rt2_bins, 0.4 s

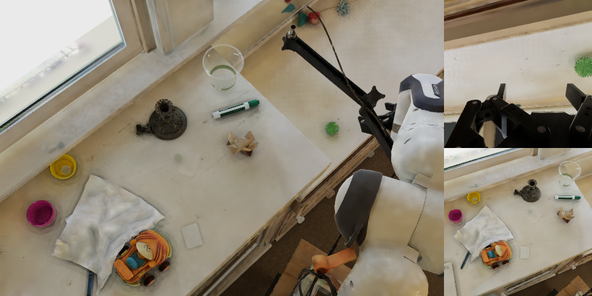R 129 -711 74, 57 -33 -75, 51 86 1, 88. Camera 194 -9 1228, 19 -31 -93, -85 -53 0

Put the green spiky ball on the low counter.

0 128 129 128 128 128 128 0
